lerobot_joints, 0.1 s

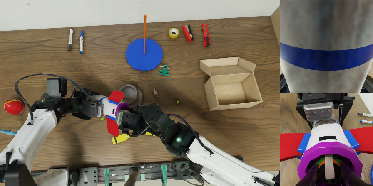R joints 49 62 32 0 -8 -36, 217 24 182, 46 73 -51, 87 -24 43, 23. L joints -3 81 44 -30 34 101, 291 150 99, 29 -55 -78, -86 20 -46, 69. Camera 54 -25 835, 34 -2 -94, -7 -100 0
{"right_j1.pos": 48.7, "right_j2.pos": 62.1, "right_j3.pos": 32.1, "right_j4.pos": -0.1, "right_j5.pos": -8.0, "right_j6.pos": -36.1, "right_grip.pos": 24, "left_j1.pos": -3.1, "left_j2.pos": 81.2, "left_j3.pos": 44.1, "left_j4.pos": -30.2, "left_j5.pos": 33.7, "left_j6.pos": 101.0, "left_grip.pos": 71}

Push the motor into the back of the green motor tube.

{"right_j1.pos": 48.6, "right_j2.pos": 62.1, "right_j3.pos": 31.8, "right_j4.pos": -0.1, "right_j5.pos": -8.7, "right_j6.pos": -36.1, "right_grip.pos": 39, "left_j1.pos": -3.0, "left_j2.pos": 81.0, "left_j3.pos": 43.7, "left_j4.pos": -30.1, "left_j5.pos": 33.4, "left_j6.pos": 101.4, "left_grip.pos": 29}
